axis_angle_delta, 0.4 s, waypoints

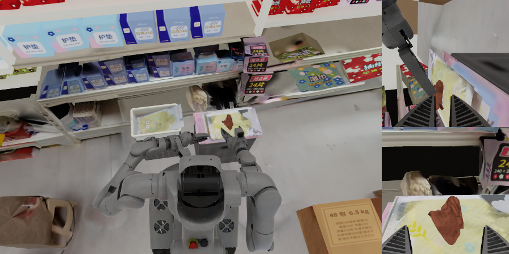R 434 -225 592, 84 7 -54, 8 -100 0, 98. L 377 -75 606, 32 -87 -37, -13 35 -93, 20. Camera -197 41 1818, 47 -2 -88, -3 -100 1

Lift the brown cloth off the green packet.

right position: 7.0 0.6 -2.8; rotation: -0.02 -0.42 0.91 1.1; gripper: 9.8
left position: 0.0 -0.2 -0.5; rotation: -0.90 -0.43 0.02 1.1; gripper: 2.0
